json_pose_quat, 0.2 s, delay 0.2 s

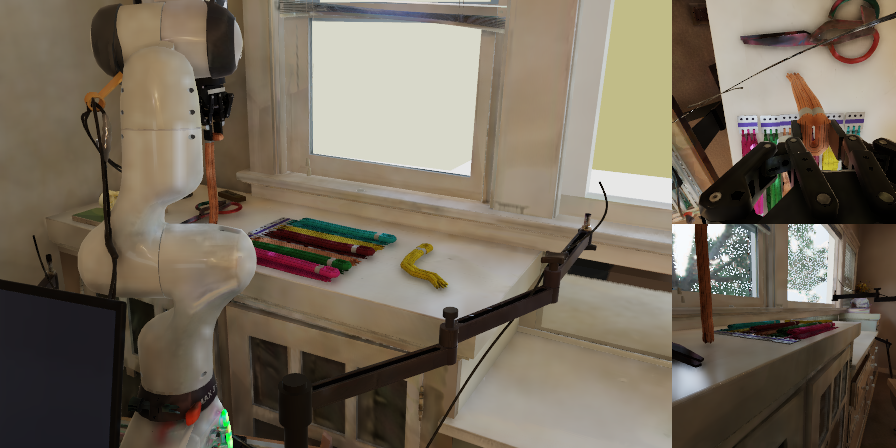R 572 189 239, 3 -1 -100, 96 -29 3, 30. Camera -790 -459 513, 92 24 -32, 25 -97 1
{"arm": {"position": [0.572, 0.189, 0.239], "rotation": [0.011, 0.802, 0.597, 0.008], "gripper": 0.030}}

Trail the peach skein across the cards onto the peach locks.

{"arm": {"position": [0.570, 0.190, 0.239], "rotation": [0.002, 0.805, 0.594, -0.003], "gripper": 0.000}}
